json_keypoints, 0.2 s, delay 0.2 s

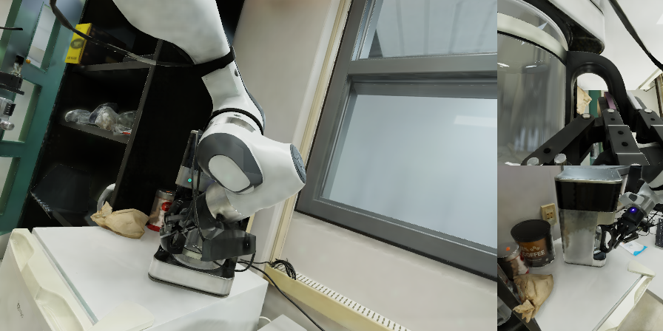R 737 106 124, 2 77 -64, -100 3 0, 14. Camera 361 -323 304, 82 58 2, 55 -79 28
{"arm": {"points": [734.8, 13.5, 200.4, 754.2, 105.3, 123.6, 720.0, 106.1, 123.6]}}

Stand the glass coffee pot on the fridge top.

{"arm": {"points": [733.4, 12.6, 205.0, 745.9, 104.3, 128.0, 725.9, 104.8, 127.8]}}
